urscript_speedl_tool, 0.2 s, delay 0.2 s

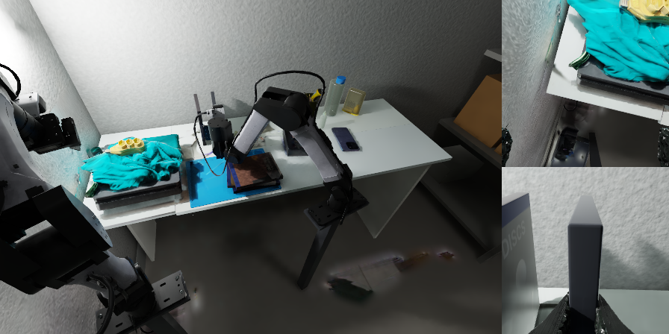R -135 546 799, -18 1 98, 98 -3 18, 14. L -434 355 392, -23 88 42, 88 1 48, 94. Camera 669, 0 72 70, 100 0 0

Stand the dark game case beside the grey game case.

speedl(in_tool([0.000, 0.002, -0.001, -0.01, -0.03, -0.02]), a=5) # right
rq_move(255) # right
speedl(in_tool([0.000, 0.000, 0.000, 0.00, 0.00, 0.00]), a=5) # left
rq_move(0) # left
